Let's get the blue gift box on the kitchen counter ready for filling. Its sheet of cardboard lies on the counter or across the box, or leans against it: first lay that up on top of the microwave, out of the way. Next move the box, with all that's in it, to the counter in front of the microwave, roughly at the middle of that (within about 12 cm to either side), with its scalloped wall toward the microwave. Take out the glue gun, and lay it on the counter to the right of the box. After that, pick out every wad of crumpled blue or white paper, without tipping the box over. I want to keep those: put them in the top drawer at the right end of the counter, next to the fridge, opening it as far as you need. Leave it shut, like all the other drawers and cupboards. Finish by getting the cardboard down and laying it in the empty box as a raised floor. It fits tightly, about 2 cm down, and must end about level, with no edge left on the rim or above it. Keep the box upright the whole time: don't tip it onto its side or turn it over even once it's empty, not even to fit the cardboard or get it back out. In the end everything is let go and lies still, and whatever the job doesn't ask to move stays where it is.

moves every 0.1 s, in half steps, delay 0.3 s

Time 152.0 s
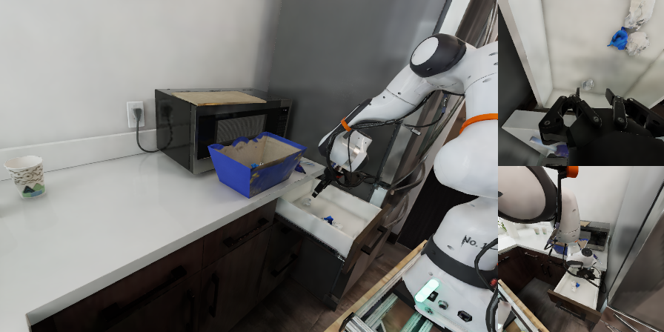C525 R598641496475594522439502421064e633491421

R506496504
R506500499
R502502495
R499500494
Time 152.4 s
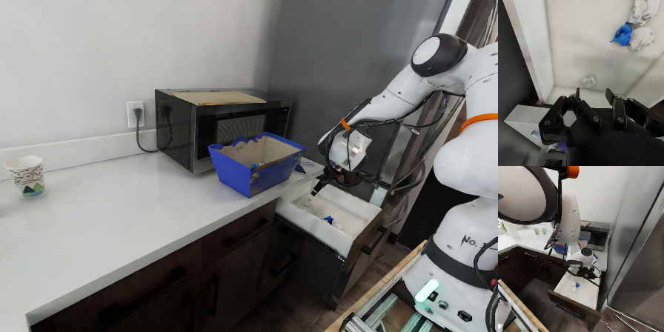C525 R598639498474593525440505420064e634491421

R497500495
R497498495
R500498496
hold
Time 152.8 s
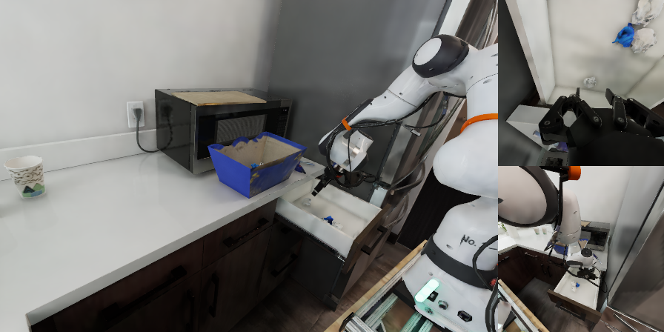C525 R598640498474593526440505420064e635491421

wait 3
R494518505
R487540510
R480566518
R472588529
R474588534
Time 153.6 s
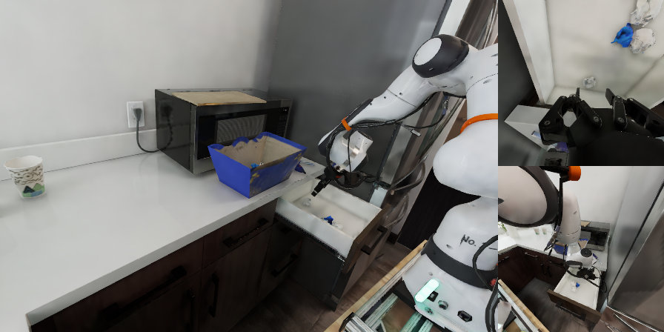C525 R598641497474593525440505420064e635493422

R480580536
R486568535
R488556535
R492540530
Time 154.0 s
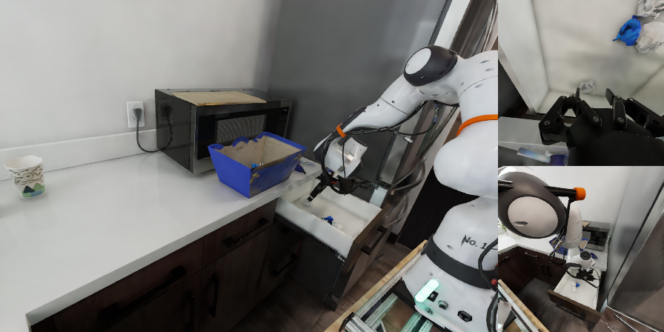C525 R595649497473593525440504420064e634499425

R495528527
R497518521
R500514518
R501512515501498497460
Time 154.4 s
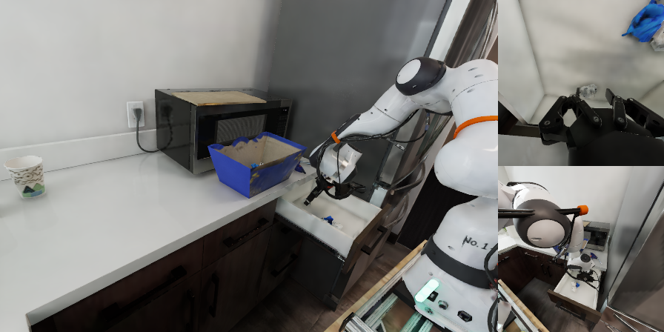C525 R593655499473593525439504421064e633505428

R501512515500498496460
R499512512499498498460
R494510507497500499460
R495506503498502501460
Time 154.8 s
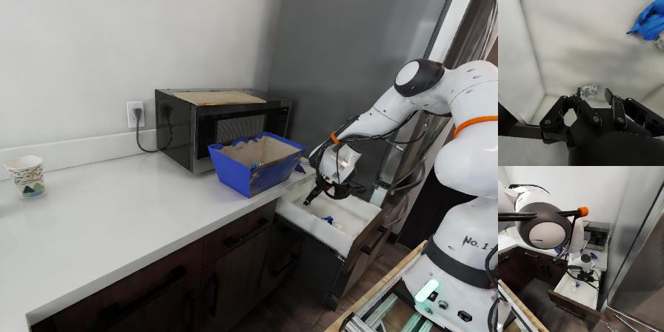C525 R594656501474593525440505420056e632506429

R499504498496502502466
R500504496496502502466
R502502495496500502466
R502502495
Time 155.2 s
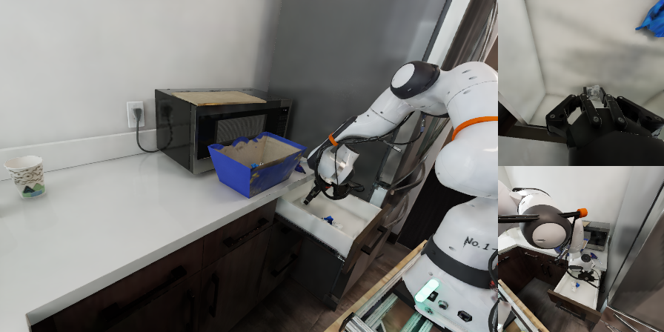C525 R593657503475593526440506420034e630507429

R502502495
R501502493
R501502493
R507484488
